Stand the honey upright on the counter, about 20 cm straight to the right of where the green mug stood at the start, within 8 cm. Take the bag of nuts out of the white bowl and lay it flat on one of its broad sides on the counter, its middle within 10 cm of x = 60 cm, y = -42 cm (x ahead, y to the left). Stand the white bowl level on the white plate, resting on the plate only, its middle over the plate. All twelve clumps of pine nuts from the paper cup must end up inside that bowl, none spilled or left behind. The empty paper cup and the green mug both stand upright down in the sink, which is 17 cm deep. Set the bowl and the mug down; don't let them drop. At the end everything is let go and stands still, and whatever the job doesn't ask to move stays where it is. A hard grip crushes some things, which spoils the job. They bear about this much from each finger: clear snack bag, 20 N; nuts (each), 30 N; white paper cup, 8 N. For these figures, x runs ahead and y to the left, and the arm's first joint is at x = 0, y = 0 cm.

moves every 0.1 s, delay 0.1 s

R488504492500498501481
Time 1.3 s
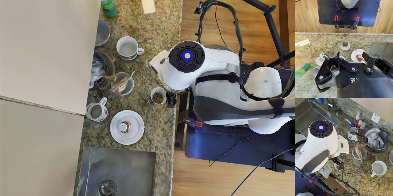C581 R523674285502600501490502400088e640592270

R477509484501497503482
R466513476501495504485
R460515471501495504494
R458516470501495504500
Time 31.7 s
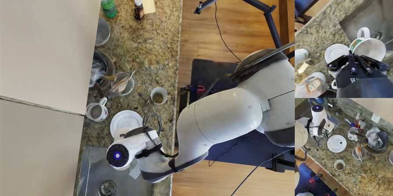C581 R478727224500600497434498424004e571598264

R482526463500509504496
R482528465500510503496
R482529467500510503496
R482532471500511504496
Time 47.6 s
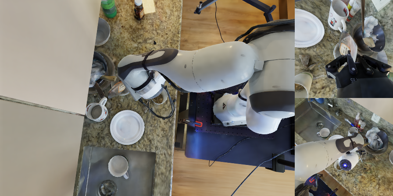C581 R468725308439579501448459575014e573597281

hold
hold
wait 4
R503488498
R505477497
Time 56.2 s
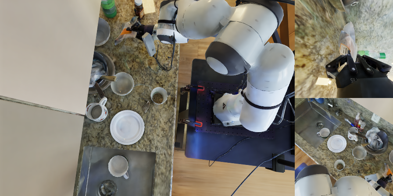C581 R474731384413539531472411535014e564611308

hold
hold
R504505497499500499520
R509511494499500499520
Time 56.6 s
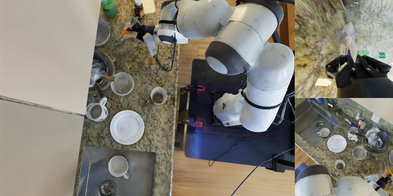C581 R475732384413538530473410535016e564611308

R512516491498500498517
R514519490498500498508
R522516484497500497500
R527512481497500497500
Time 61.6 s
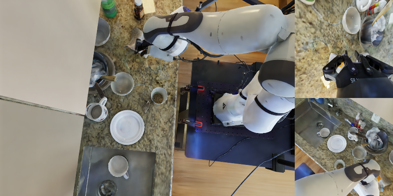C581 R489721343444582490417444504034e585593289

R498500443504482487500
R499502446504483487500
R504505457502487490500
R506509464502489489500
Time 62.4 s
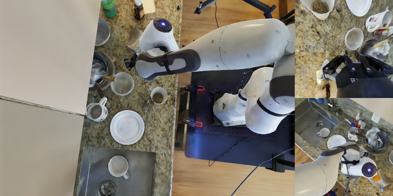C581 R482719322465593489411463474034e586591284

R510517483501493490500
R510519485501494490500
R509521486501494489500
R509523487501494489500
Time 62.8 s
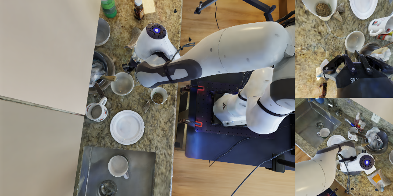C581 R482720319470595492411469466034e586591283

R508523489500495489500
R509521492499496491500
R510518494498498492500
R511516495497499493500
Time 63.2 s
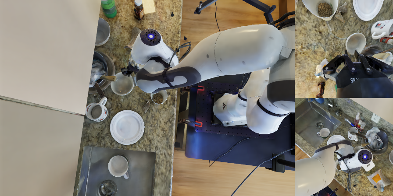C581 R481722317474596495411474461034e584592283

R512515496497499493500
R512515496496499493500
R510513496497499494500
R506509497498499496500
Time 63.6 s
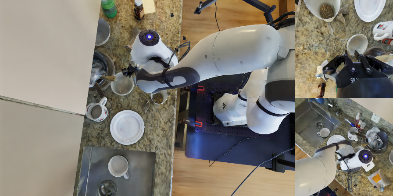C581 R482724316478597493411477461034e583592283

R503505498
R501501499
hold
hold
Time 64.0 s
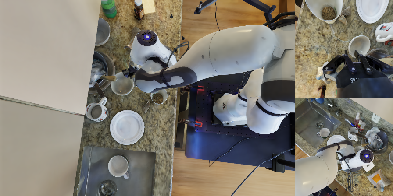C581 R483726316481598492410479461034e582593283

hold
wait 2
R498514499
R496526498
R495529498
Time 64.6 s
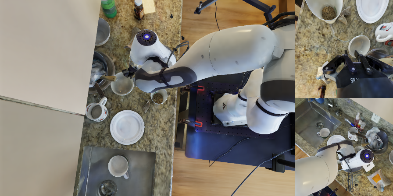C581 R484727316481598491410479461034e581593283

R491532498
R488530498
R487527498500501503500
R487523499500501503500
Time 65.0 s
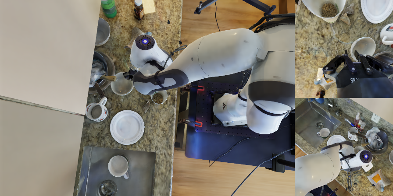C581 R484735315483598491410481460034e575596284

R488519500500502503500
R490516501500502503500
R491514501500502503500
R491513501500501503500
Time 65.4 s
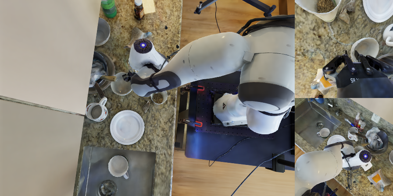C581 R482740314483598491410481460034e571598284

R492513502501501503500
R492512502501502503500
R493510502500502503500
R493507501500502503500
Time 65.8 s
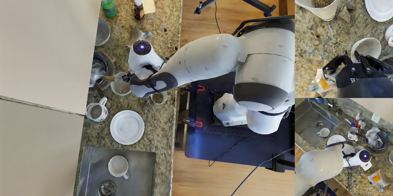C581 R482742314484598491410481460034e569600285

R494504502500502504500
R494503502500502504500
R495503502500502504500
R496503502500502503500
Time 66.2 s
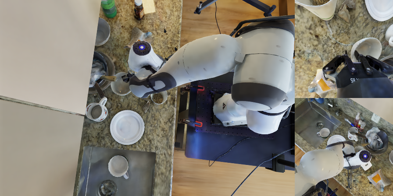C581 R481743314483598491410480460034e568600285

R497503501
R499503501
hold
hold
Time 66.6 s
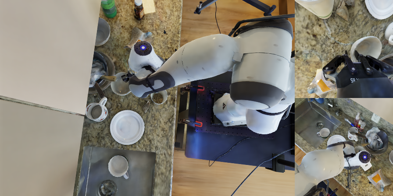C581 R480744315481598491410479461034e567601285

hold
hold
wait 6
R500499499500500500465
R500499499500500500465
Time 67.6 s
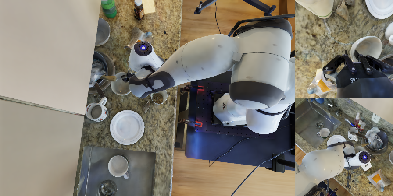C581 R480744315480598491410479461033e567601286

R500499499500500500468
R500499499500500500478
R500499499500500500487
R501499500500500500491
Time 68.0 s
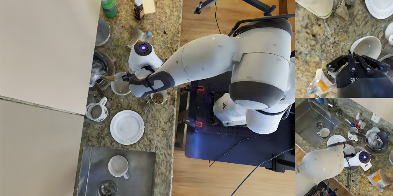C581 R480744315480598491410478461009e567601285

R501499500500500500491
R501499500500500500491
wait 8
R512493495
R522486490
R528470476500497500491
R529454465501494500491
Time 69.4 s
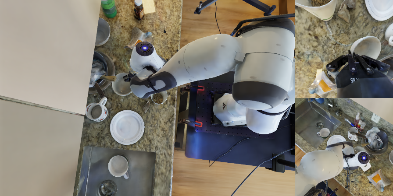C581 R482743313481598491410479461009e570599285

R521450457501492501491
R515452453500492501491
R511461455499493500491
R507470456500493499491
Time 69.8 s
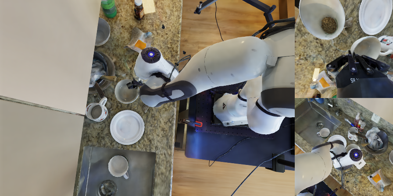C581 R487732301480598490414478454009e581593280

R503476456500493499491
R500480455500494499491
R497485453500494499491
R496490453500494499491
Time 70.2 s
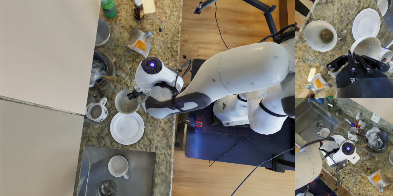C581 R488727287481597488418478447009e588590277

R495493454500494499491
R494500455501495499491
R493506457501495499491
R491512458501495499491
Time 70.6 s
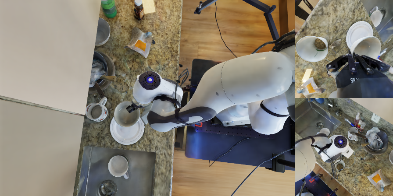C581 R487726273482597486422477441009e588590275

R489521467
R487526476
R485528483
R484525487501503501491
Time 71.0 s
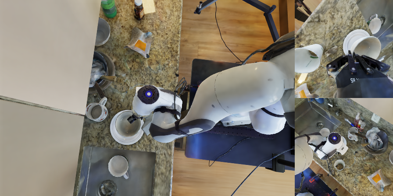C581 R488731263484598486425479437009e584591272

R483520488500503501491
R483514489499503501491
R484511491499503501491
R484509493499503502491
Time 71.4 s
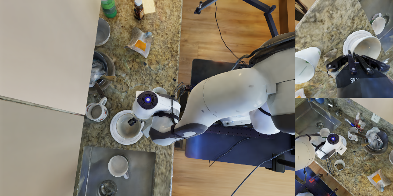C581 R488738260485598487425480437009e578594271

R485509494499502502491
R486509495
R486510495
R486509496
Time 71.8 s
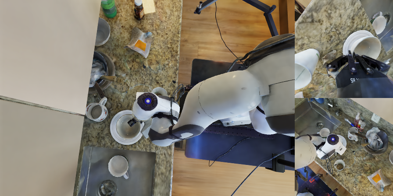C581 R487741260485598487424480439009e576595271

R485506497
R485503498
R485501498
R486501498
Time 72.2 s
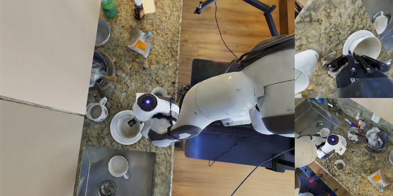C581 R487742259484598487424480439009e574596271

R487501498
R489501498
R492501499
R496501499
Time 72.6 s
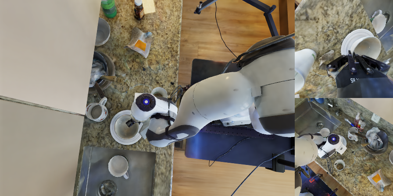C581 R484742259483598487424479439009e573596271

hold
hold
hold
hold
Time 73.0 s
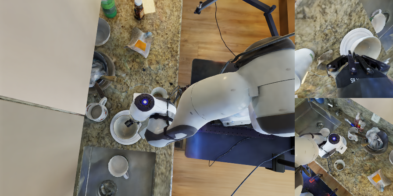C581 R483743259483598486424478439009e572597271

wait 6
R502500501500500500540
R502500501500500500540
R502500500500500500540
R502500500500500499540
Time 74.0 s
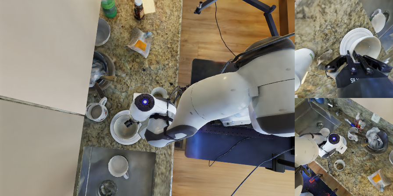C581 R483743259483598486424478439023e572597271

R503500500500500499540
R503500500500500499540
R503500500500500499540
R503500500500500499535
